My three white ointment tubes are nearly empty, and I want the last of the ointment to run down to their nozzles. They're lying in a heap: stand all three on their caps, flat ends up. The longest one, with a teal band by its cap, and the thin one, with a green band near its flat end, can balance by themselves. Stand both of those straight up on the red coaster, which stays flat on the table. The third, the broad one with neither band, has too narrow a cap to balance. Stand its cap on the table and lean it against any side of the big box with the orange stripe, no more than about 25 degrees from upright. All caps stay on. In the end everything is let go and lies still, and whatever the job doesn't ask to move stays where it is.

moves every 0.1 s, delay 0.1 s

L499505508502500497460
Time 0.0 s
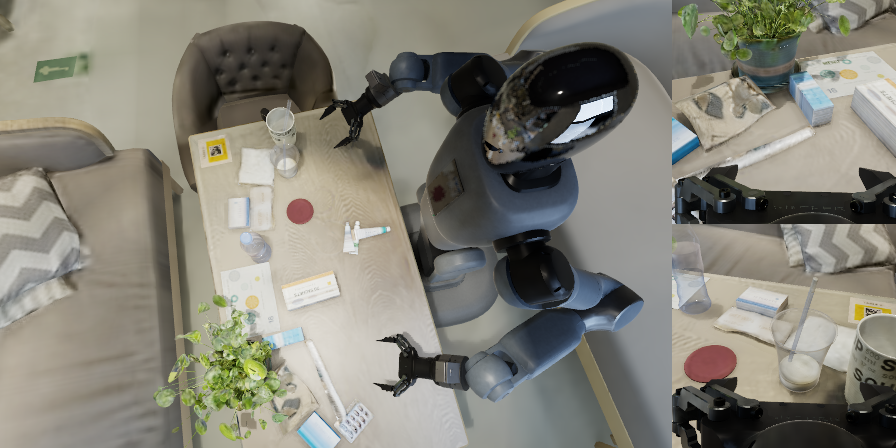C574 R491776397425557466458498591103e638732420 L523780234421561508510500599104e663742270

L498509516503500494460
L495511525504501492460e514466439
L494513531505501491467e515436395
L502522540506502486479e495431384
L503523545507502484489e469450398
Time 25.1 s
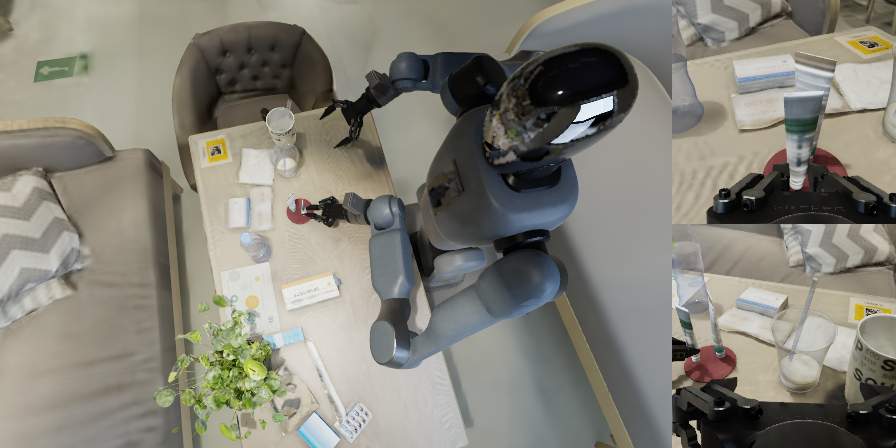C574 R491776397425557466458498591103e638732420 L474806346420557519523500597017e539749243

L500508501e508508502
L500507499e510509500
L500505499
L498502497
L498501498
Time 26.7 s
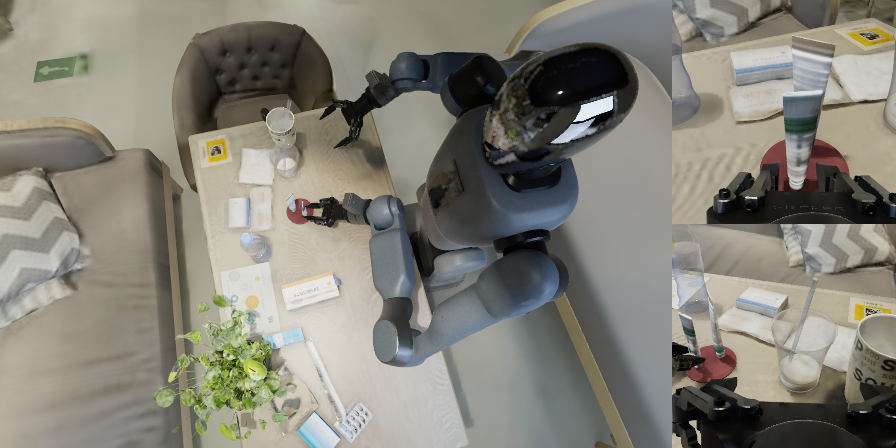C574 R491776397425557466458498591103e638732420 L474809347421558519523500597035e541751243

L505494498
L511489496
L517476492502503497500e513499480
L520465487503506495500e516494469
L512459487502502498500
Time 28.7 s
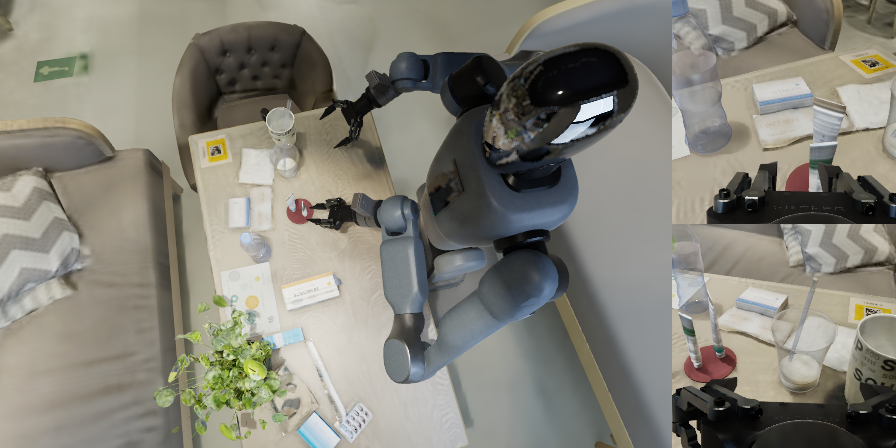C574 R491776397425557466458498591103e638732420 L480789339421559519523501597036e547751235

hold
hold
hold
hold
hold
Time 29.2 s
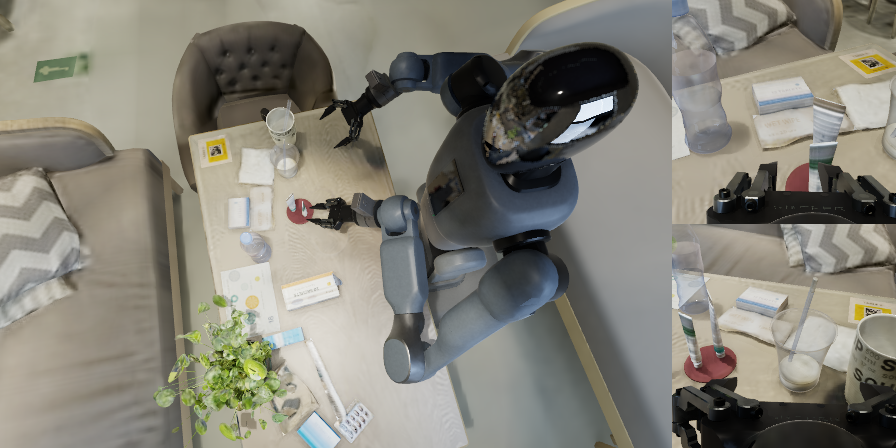C574 R491776397425557466458498591103e638732420 L480789339421559519523501597036e547751235

done
